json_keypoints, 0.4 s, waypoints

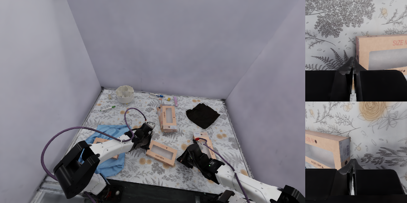R 203 -98 24, 51 35 -79, -23 -83 -51, 0. L 261 102 33, 43 -29 -86, -29 -94 17, 0. Camera -42 64 805, 66 4 -75, 10 -99 3
{"right": {"points": [142.5, -140.3, 118.7, 205.6, -90.1, 29.2, 201.0, -106.6, 19.0]}, "left": {"points": [208.8, 136.7, 135.4, 257.7, 92.7, 34.5, 263.5, 111.5, 31.1]}}

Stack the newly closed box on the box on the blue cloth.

{"right": {"points": [151.6, -122.9, 128.9, 219.8, -67.8, 46.4, 215.7, -83.6, 34.9]}, "left": {"points": [211.1, 116.3, 141.9, 258.9, 62.7, 45.2, 265.1, 81.1, 40.2]}}
